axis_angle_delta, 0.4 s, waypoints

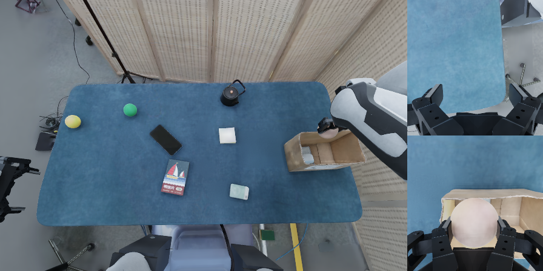R 563 -412 235, 2 -1 -100, 17 -99 1, 50. L 253 477 326, 0 0 -100, -100 1 0, 85. Camera 263 8 833, 36 4 -93, 11 -99 0

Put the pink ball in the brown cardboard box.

right position: -1.8 -6.0 -5.4; rotation: 0.26 0.96 -0.10 1.1; gripper: 1.0
left position: 0.0 0.0 0.0
